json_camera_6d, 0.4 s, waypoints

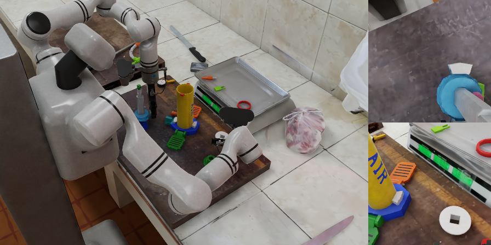R 137 68 1277, -6 3 100, 99 11 6, 61. L -113 -40 1370, 0 73 68, -21 -66 72, 38. Camera 1010, 0 -73 -68
{"right": {"position": [0.137, 0.068, 1.277], "rotation": [0.105, -0.994, 0.035, 0.992, 0.107, 0.059], "gripper": 0.061}, "left": {"position": [-0.113, -0.040, 1.370], "rotation": [-0.977, 0.149, -0.155, -0.215, -0.664, 0.716], "gripper": 0.038}}

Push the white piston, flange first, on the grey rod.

{"right": {"position": [0.137, 0.068, 1.277], "rotation": [0.106, -0.994, 0.036, 0.992, 0.108, 0.058], "gripper": 0.062}, "left": {"position": [-0.110, -0.061, 1.351], "rotation": [-0.976, 0.122, -0.180, -0.214, -0.668, 0.713], "gripper": 0.037}}
